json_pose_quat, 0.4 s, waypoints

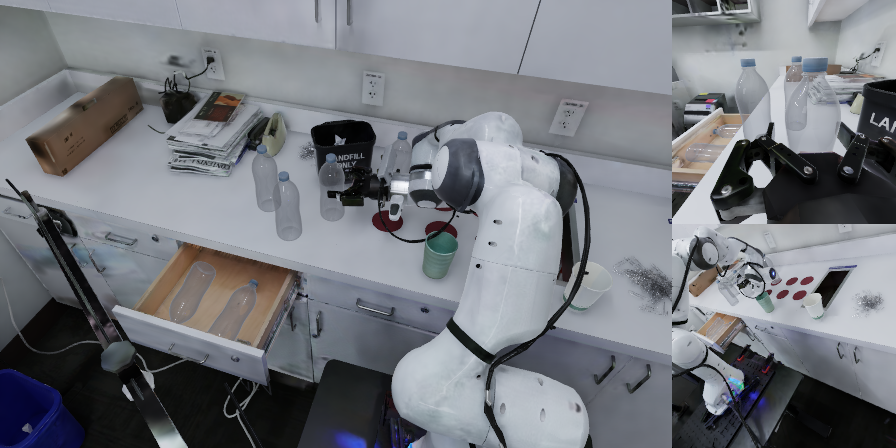R 601 395 125, -4 99 -10, 100 4 -1, 87. Camera -299 130 893, 69 19 -70, 27 -96 0
{"arm": {"position": [0.601, 0.395, 0.125], "rotation": [0.487, -0.514, -0.533, -0.463], "gripper": 0.087}}

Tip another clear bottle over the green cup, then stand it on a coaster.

{"arm": {"position": [0.610, 0.400, 0.120], "rotation": [0.489, -0.508, -0.532, -0.469], "gripper": 0.044}}
